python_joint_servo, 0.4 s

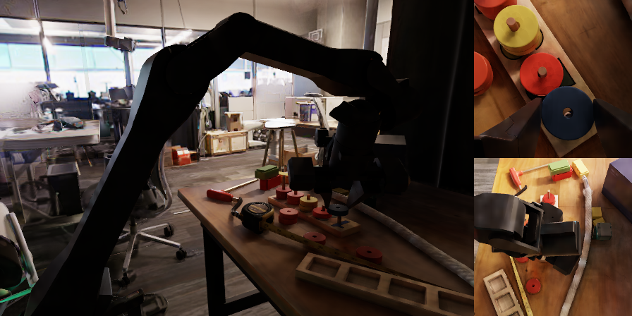R joints -8 120 107 -63 -25 -58, 462 10 50, 27 38 -88, 80 -60 -1, 33. Camera 26 -325 249, 54 82 -21, 83 -55 -2
arm.servo_j([-0.133, 2.099, 1.870, -1.105, -0.428, -1.006])
arm.gripper.move(0.033)

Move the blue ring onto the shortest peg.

arm.servo_j([-0.141, 2.094, 1.847, -1.086, -0.428, -1.002])
arm.gripper.move(0.030)
